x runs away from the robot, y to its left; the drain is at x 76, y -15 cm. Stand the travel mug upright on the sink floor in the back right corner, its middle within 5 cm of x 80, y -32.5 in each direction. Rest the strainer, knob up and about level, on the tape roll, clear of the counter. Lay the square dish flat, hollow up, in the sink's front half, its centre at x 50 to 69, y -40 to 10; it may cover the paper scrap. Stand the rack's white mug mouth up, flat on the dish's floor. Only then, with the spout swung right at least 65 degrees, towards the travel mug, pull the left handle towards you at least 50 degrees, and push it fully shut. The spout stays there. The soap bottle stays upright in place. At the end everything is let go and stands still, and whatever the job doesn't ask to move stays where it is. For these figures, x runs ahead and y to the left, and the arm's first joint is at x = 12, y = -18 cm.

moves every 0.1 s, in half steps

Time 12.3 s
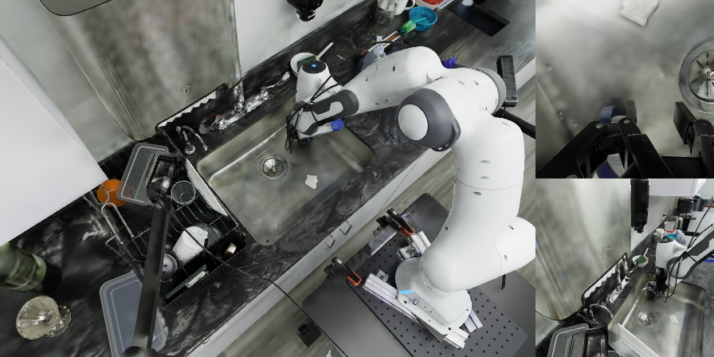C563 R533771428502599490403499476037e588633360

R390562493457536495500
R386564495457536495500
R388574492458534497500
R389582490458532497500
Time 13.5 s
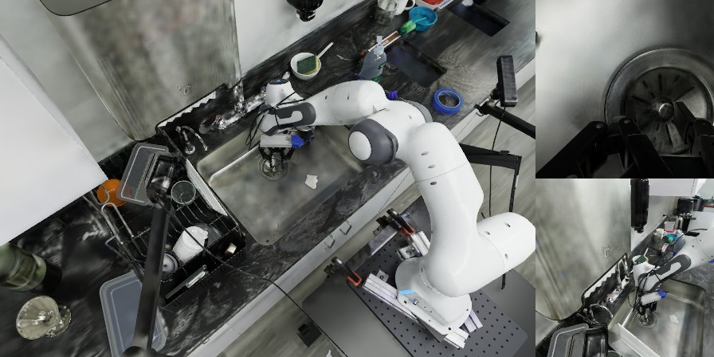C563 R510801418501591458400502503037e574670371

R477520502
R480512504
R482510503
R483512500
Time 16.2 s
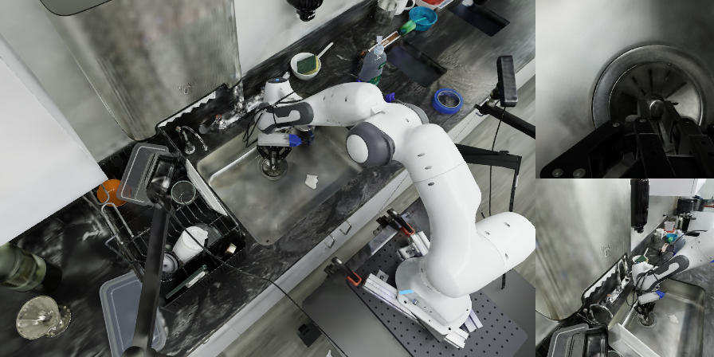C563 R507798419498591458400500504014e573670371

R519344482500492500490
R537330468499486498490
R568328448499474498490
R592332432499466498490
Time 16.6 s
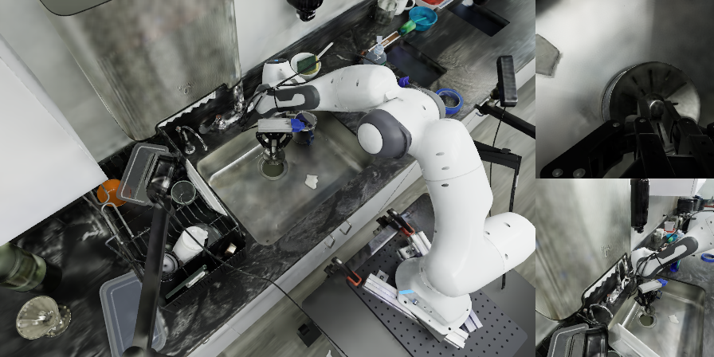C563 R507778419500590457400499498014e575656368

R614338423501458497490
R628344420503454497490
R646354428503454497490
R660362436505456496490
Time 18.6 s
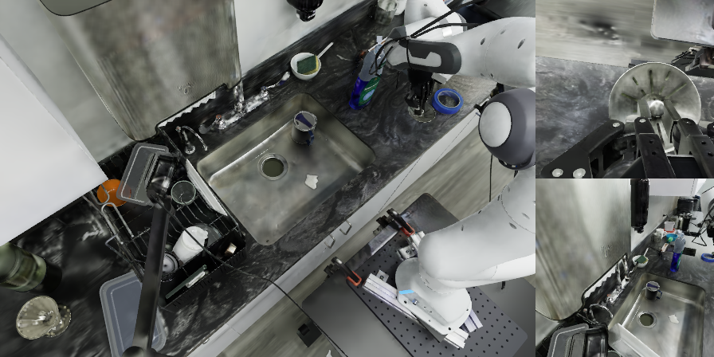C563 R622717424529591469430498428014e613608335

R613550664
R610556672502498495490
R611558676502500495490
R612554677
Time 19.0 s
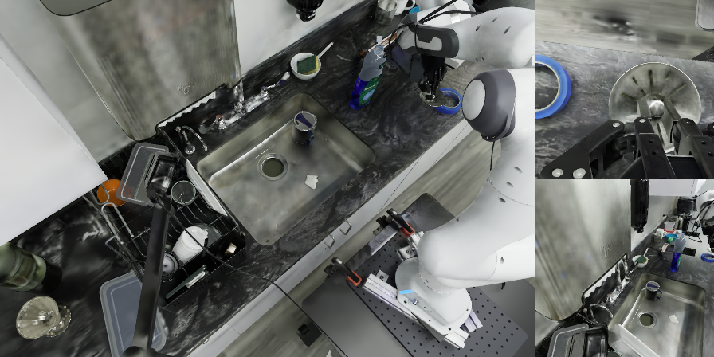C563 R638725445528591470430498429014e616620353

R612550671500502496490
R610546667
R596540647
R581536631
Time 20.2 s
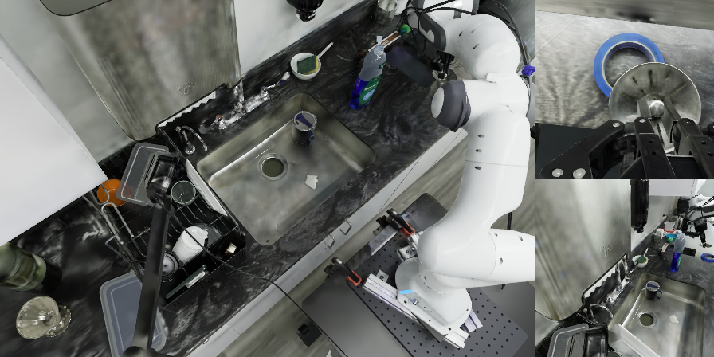C563 R658733474529591470430499429014e623654378

R505504502
R504504499
hold
hold
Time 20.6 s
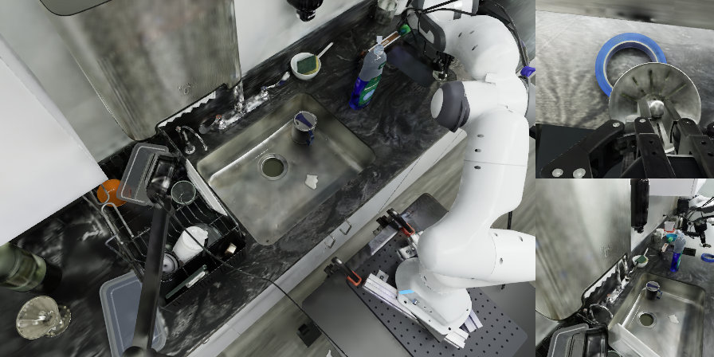C563 R658734475530591470429499429014e623655378

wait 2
R516514492502502499490
R530532484
R548552475
R557566465
R556568461
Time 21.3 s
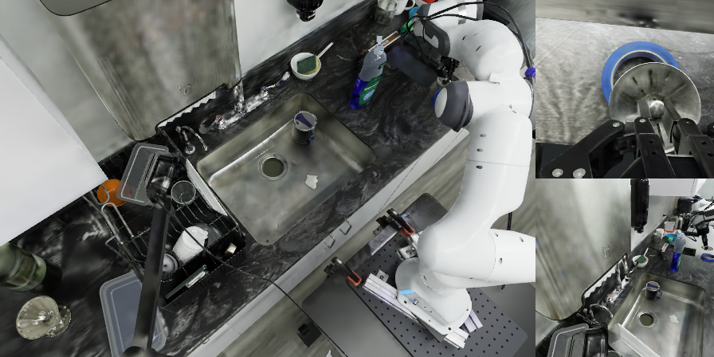C563 R665742472529591470428500430014e626655378

R551566461
R534558467
R520550475
R506544483
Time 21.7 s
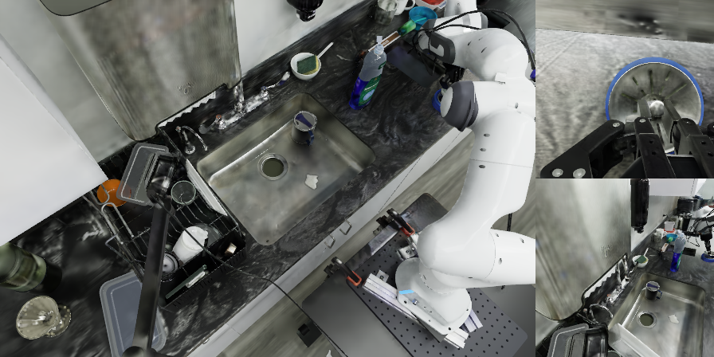C563 R672751469528591469428499431014e629655377

R500540489
R498528494
R499518496
R499510498
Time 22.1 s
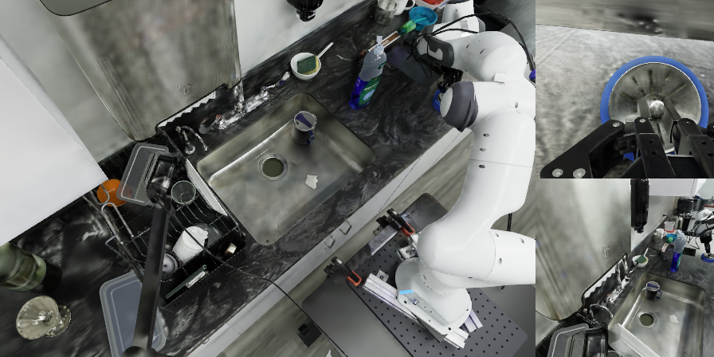C563 R672755468528591469428498430014e629655377

R499504498
R499504498
R499504498
R499502498
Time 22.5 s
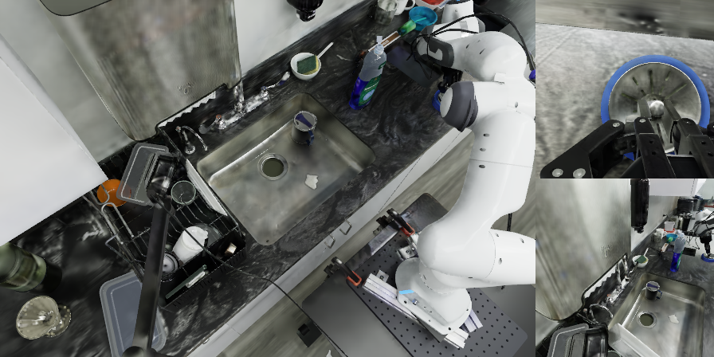C563 R672755468529591470429499430014e629655377

R499502496
R498502494
R498502494
R499502496
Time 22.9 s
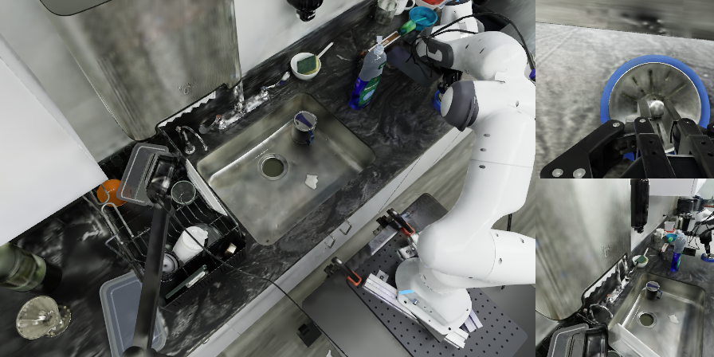C563 R672756468530591470429500429014e628654377

hold
hold
hold
hold
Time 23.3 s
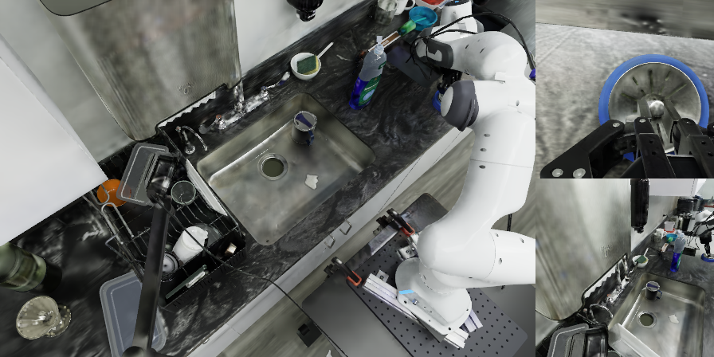C563 R672756468530591470429500430014e628654377

R499500498500502500518
R499500498500502500518
R499500498500502500518
R501496502500500500510
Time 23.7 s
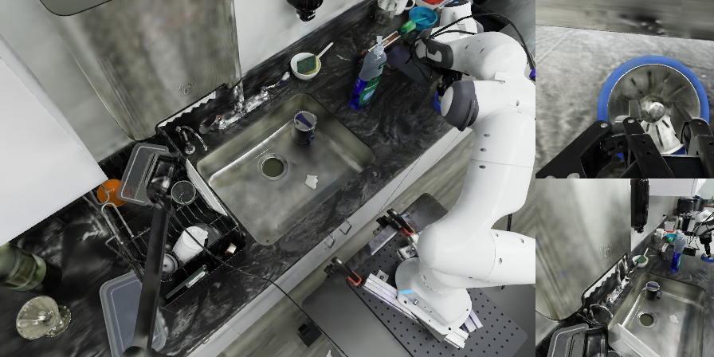C563 R671756467530591470428500430032e628654377

R500494504
R500496504
R500496504
R500496504
R500496504
R499496503
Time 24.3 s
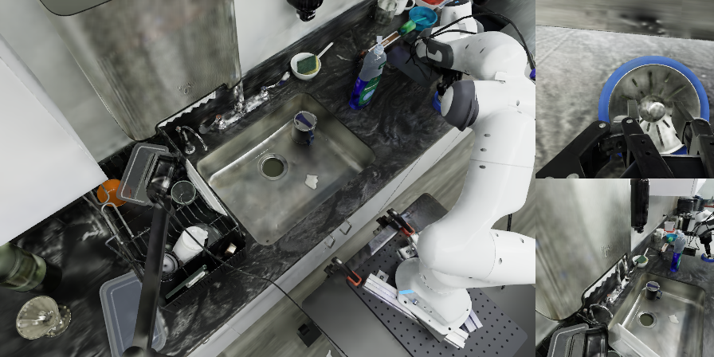C563 R672756467530591470428500430033e628654377

hold
hold
R496476506
R493454509
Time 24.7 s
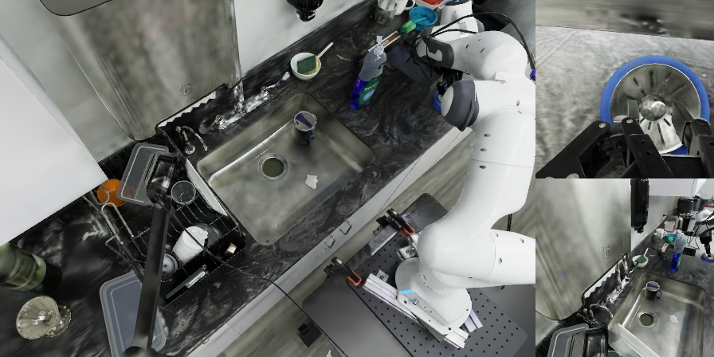C563 R672755468530591470428501430033e628653377

R477418507498502501500
R462392502496506500500
R422396477492516497500
R388412454492528495500
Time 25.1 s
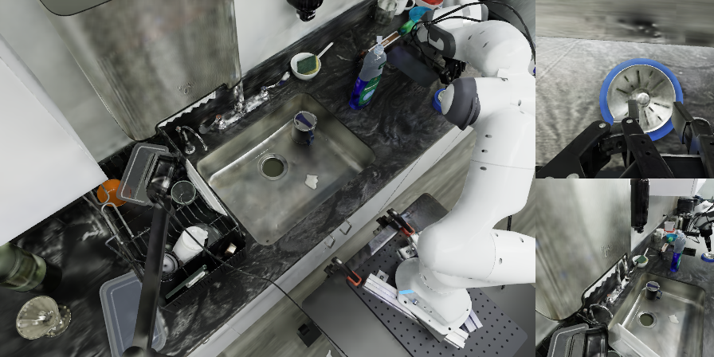C563 R666740468530590468425501433033e626648375

R356440434499536496500
R341460418504540499500
R337468402515542501500
R340468393523542504500
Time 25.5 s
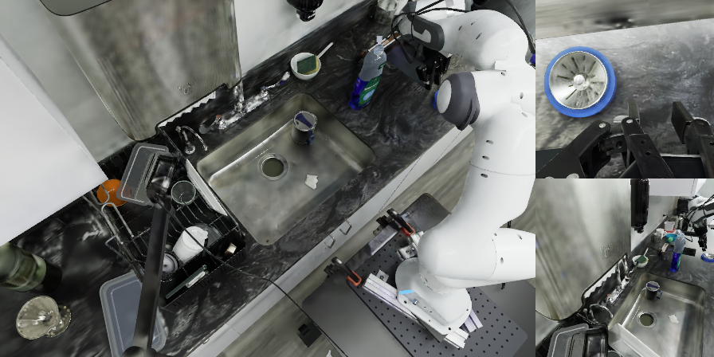C563 R643733461526591466415505448033e618637369

R341464390534542506500
R344462385542542507500
R345460382546542508500
R342454386550542508500
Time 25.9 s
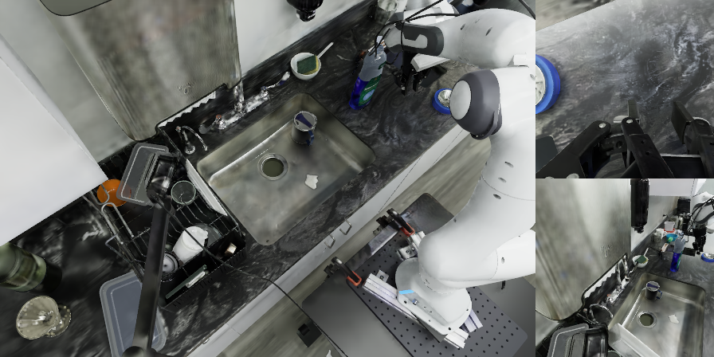C563 R619728451518596481406512468033e612619352

R339452384550542508500
R343458383551542510500
R348462385551540510500
R354464389551540510500
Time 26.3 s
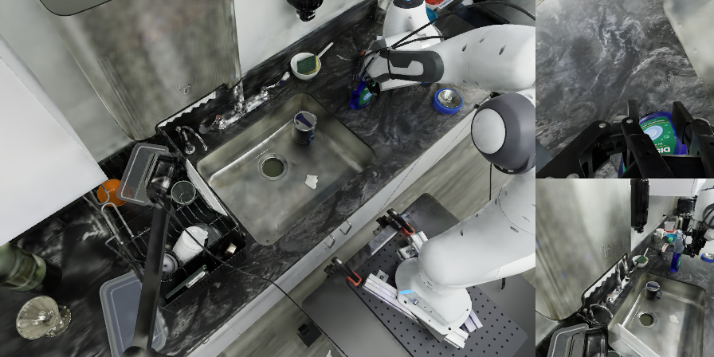C563 R592721439513599504401513491033e609606331

R361464395550540508500
R363464401550540508500
R364462405549538509500
R363462407547534510500
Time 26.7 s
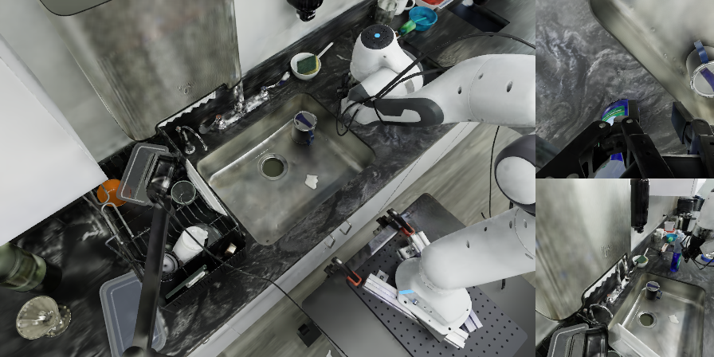C563 R568715426513596526401510513033e608602313

R365462407540524510500
R368462408537516511500
R369462407528504513500
R373464406523494515500
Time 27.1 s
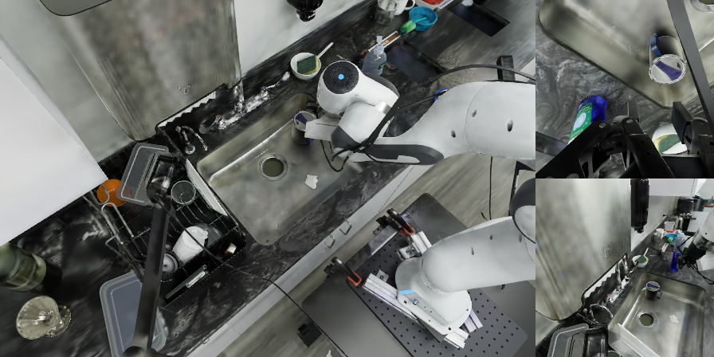C563 R548710413512590541402503520033e608601304

R374464403515480516500
R377466400510468515500
R380466395503458514500
R379468388499452513500
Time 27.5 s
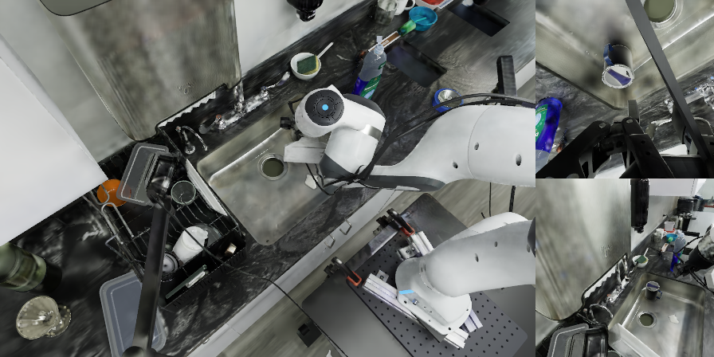C563 R524704396497588548400495503033e609601296

R378468386496446512500
R377466389494442513500
R377468389494440513500
R376468392494438513500
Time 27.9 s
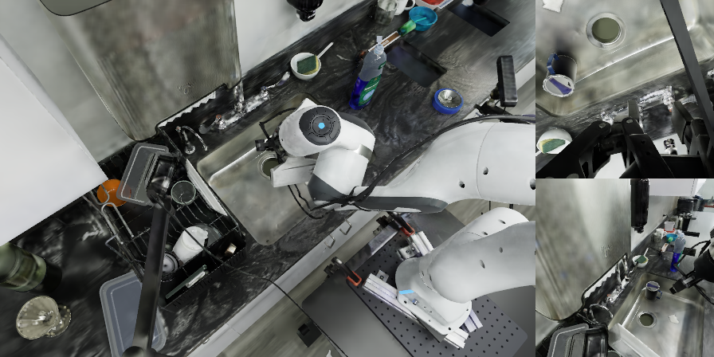C563 R504699377478588542404488474033e612601293

R375468394494438511500
R369466396494440511500
R365466400494440511500
R362470404494440511500
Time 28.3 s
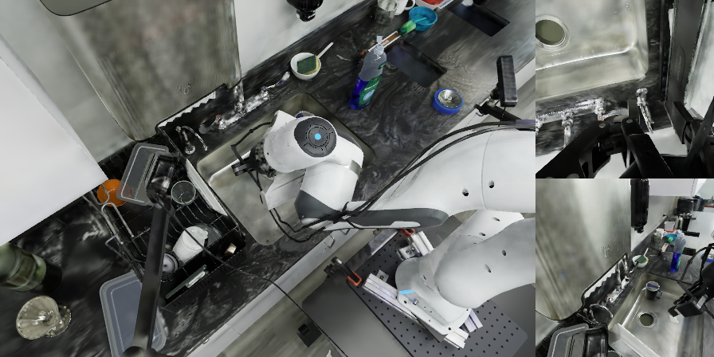C563 R488694361463587533415483450033e613601294

R375478422495448510500
R389484436495456508500
R423494468496470506500
R451500491497482503500
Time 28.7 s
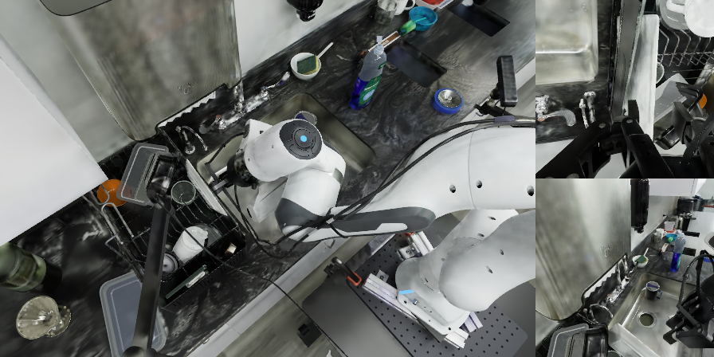C563 R472690347453586520431478431033e608601298

R472504506499492503500
R483504511
R486502508
R486500508
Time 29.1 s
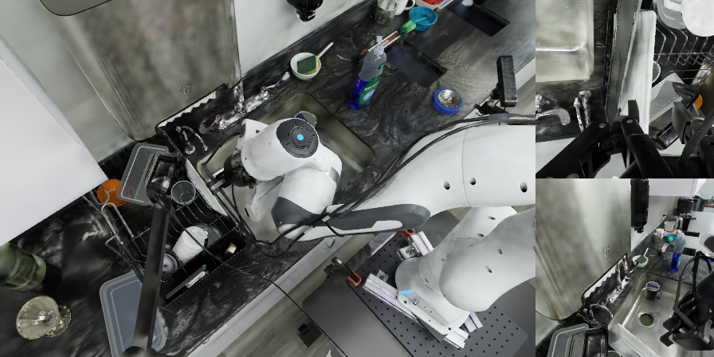C563 R471690348452585520432478430033e607601299

R488500507
R491502505
R494502502
hold
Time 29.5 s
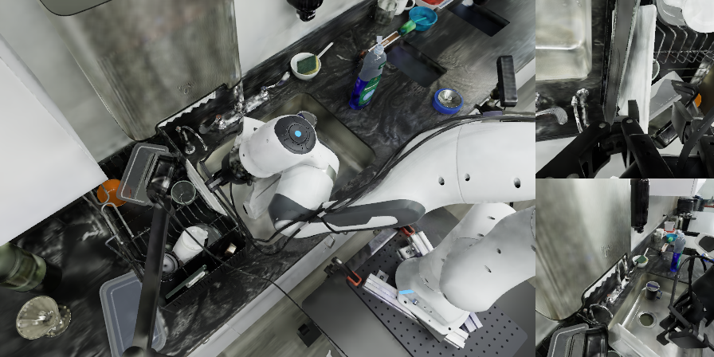C563 R469691349451585519433477430033e606601300

hold
hold
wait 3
R490520502499500498500
R478542504
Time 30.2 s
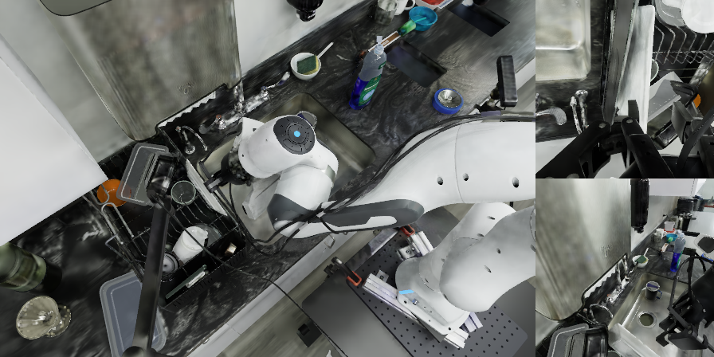C563 R469691349451585519433477429033e605601301

R464568507497500499507
R452586510497500497507
R449588511497500497508
R446582510
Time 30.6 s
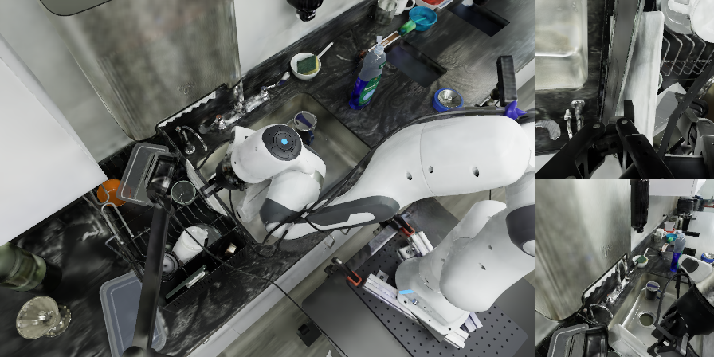C563 R465701349452586517434477429040e598602306

R458554508
R472528506
R485508506
R491498505
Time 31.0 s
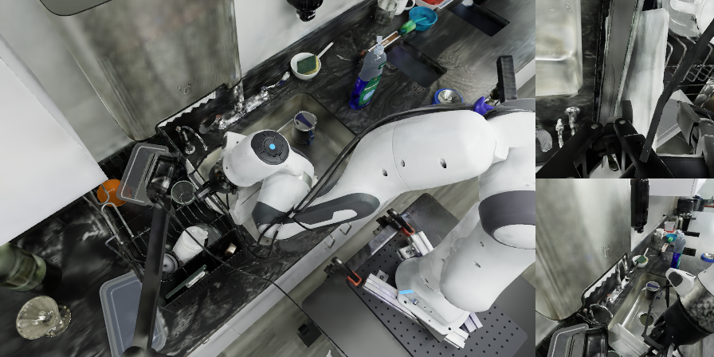C563 R460708350452586516434477429043e591605310

R497496503
hold
hold
hold
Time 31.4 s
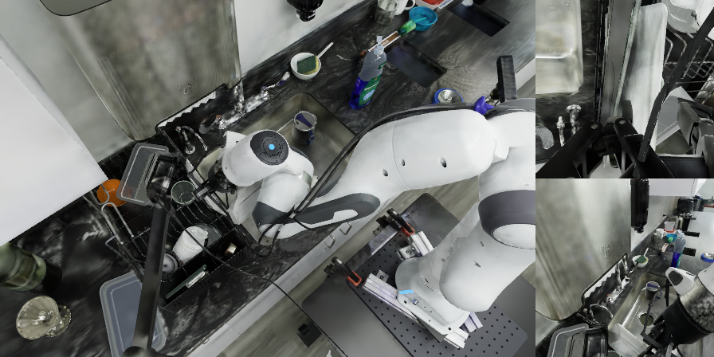C563 R460707351452586517433477429043e591605310

hold
hold
hold
R499502498499500498460
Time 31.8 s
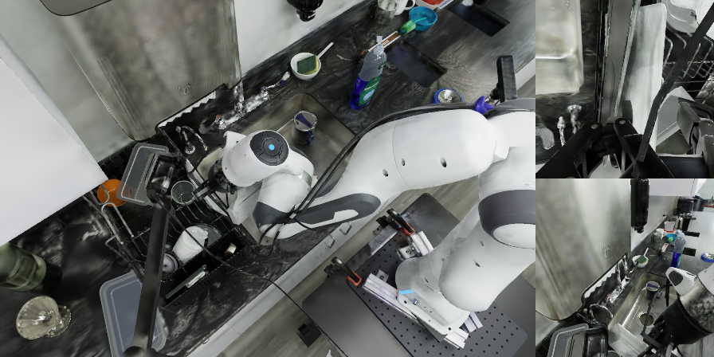C563 R460708351452586517433477430041e591605310

R500502500499500498460
R500500500499500498461
R500500500500500500469
R500500500500500500478
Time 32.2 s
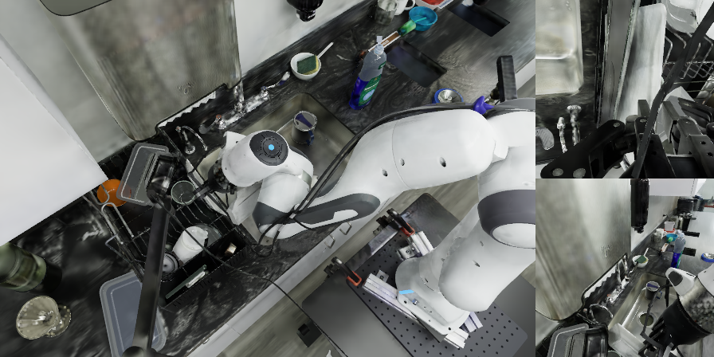C563 R460708351452586517433477430014e591605310

R500500500500500500487
R502500499500500500494
R501500497499500498494
R501500497499500498494
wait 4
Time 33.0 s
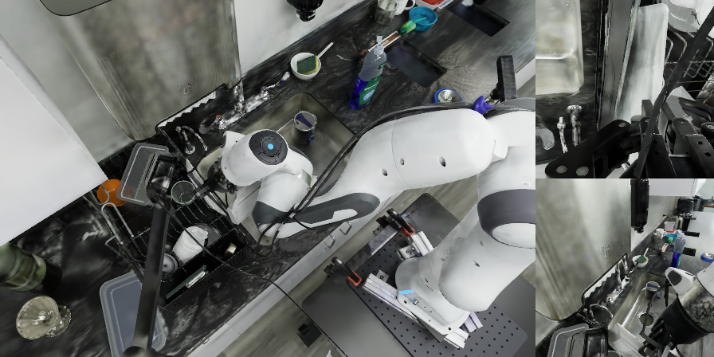C563 R460708351453586517433477430006e591605310

R503472492
R506444487
R509402479
R513362472
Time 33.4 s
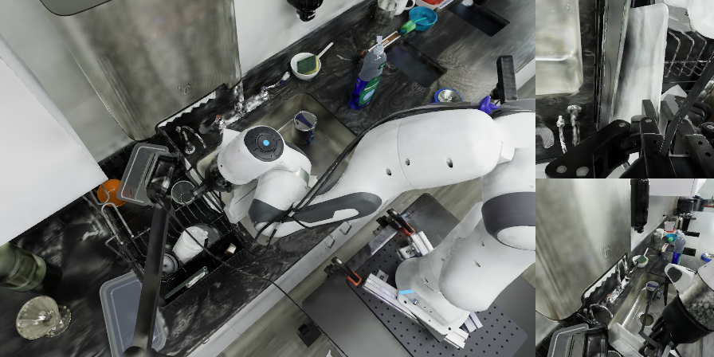C563 R459703349455588516432477431006e593604309

R516334470
R519320471504498505495
R529320480506498504495
R534326489505498502495
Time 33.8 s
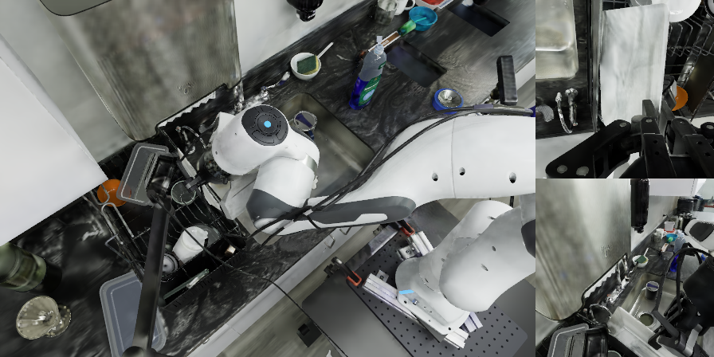C563 R460683344455588516431478431005e601602302

R575380527508500493495
R612434566510502481495
R639486598511502474495
R647518612514504471496
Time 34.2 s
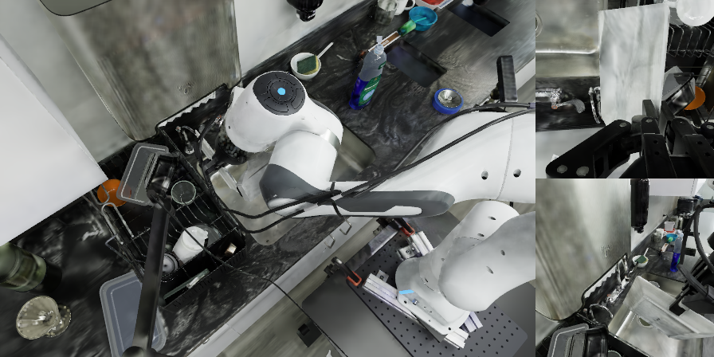C563 R476671351467592520427488433005e610601297

R643550609517504467496
R636570602519504465496
R620594588519504460496
R607608583518504459496
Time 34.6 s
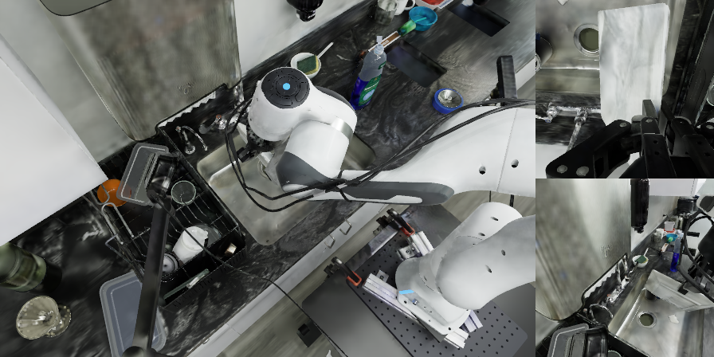C563 R495682365486595527424507436005e612601297

R587624575517506457496
R573636570517508457496
R560644567517508455496
R556648566517508455496
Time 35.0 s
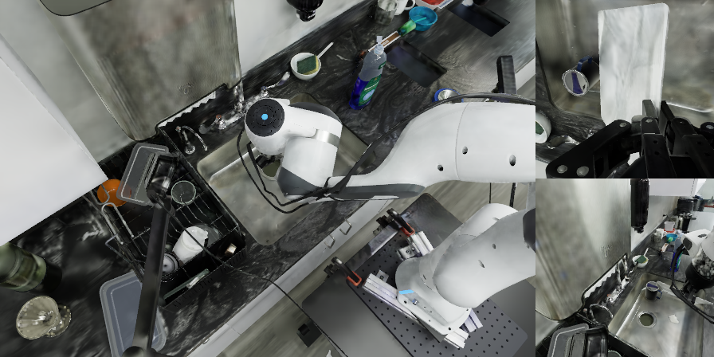C563 R510702375512593535426532441005e605601303

R553650565515510456496
R551648566515510456496
R542650563514508458496
R532654560513508461496
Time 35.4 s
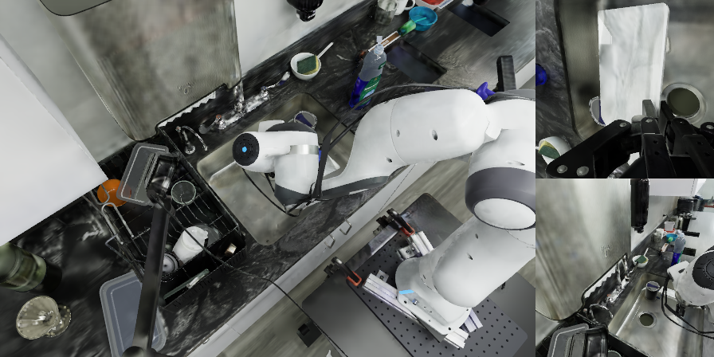C563 R523729385539582541435557449005e589607318

R520656552510506466496
R512656542510506470496
R503632531507504480496
R495606521507502484496
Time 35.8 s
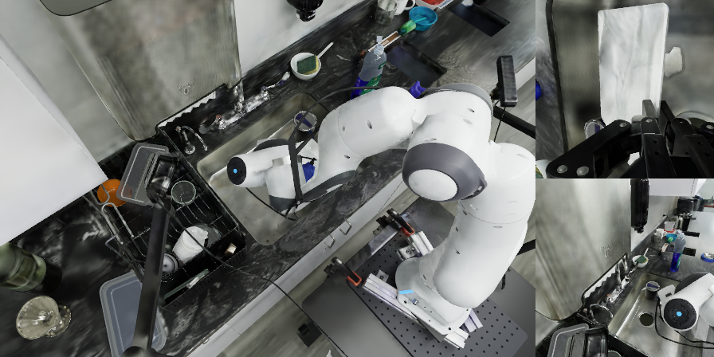C563 R527753390552574542442567453005e574618332

R491558514505500492496
R487520511505498496496
R488494509
R492482507
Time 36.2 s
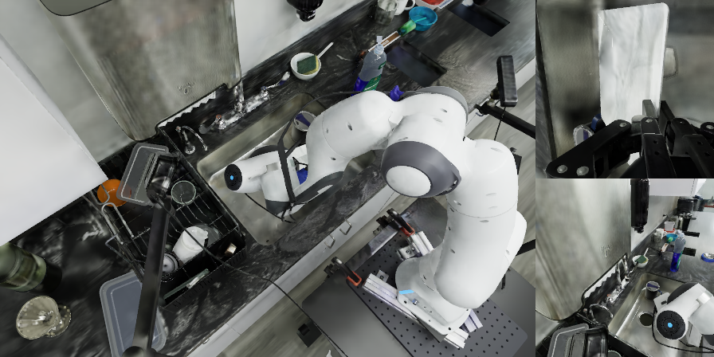C563 R526760391554573542443568454005e569624335

R496482506
R500484504
R501488502
R503490501
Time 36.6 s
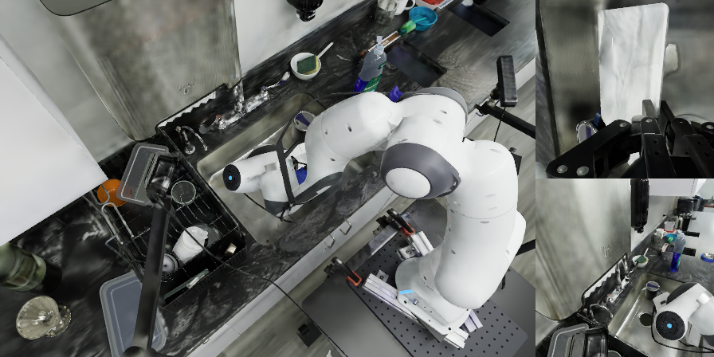C563 R525759391554572544444569455005e569624335

R503492501
R504494500
R506498498
R506500498
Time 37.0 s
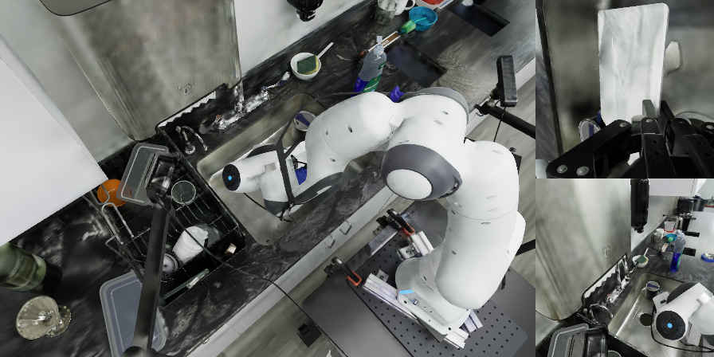C563 R525758392554572544444570455005e569623334

R506500498
R504500499
hold
hold
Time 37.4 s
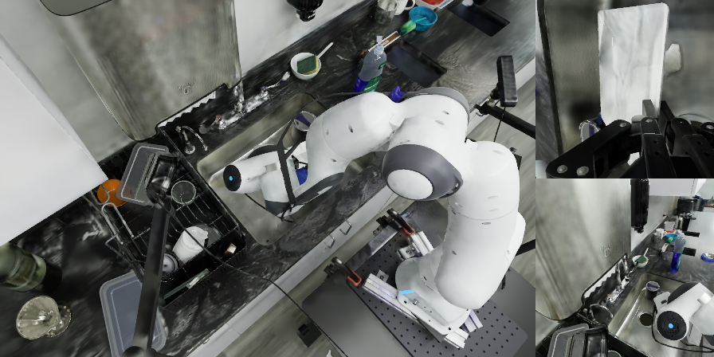C563 R526757391554572544444570455005e569623334

hold
hold
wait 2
R498524501
R498546501
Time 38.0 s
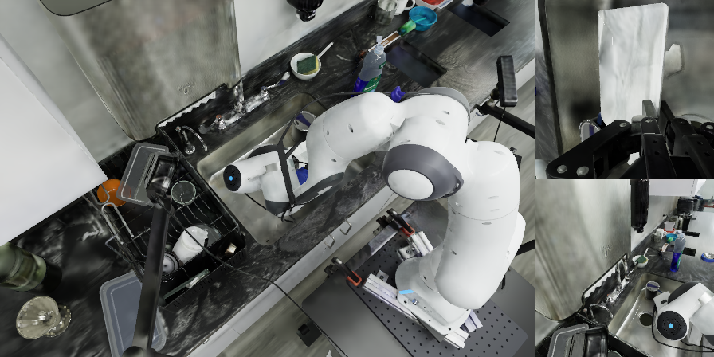C563 R526758391554572544445570454005e569623334

R496584501
R492616501
R487630501
R484632502501502502496
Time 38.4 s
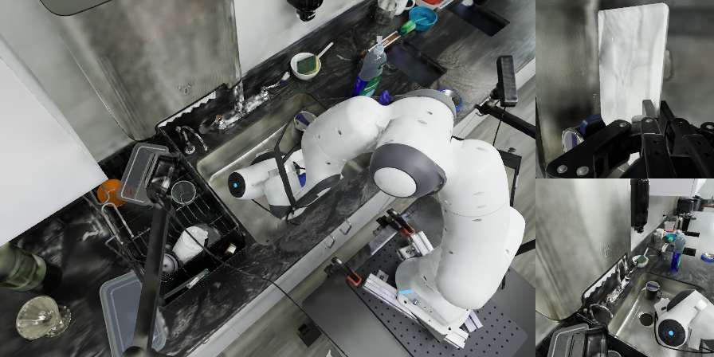C563 R528770391554572544446569452005e565629337

R478612504
R479590506
R479570506503504503496
R479558506503504503496
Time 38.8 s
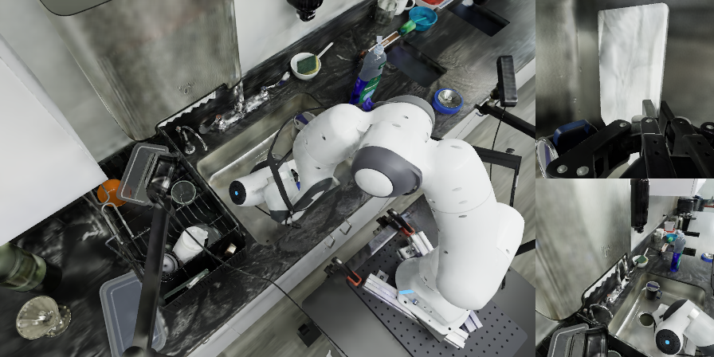C563 R527781391554572544447569451005e560636341

R481544505503504503496
R483534505504506505496
R486526503506506504496
R488522502503504503496
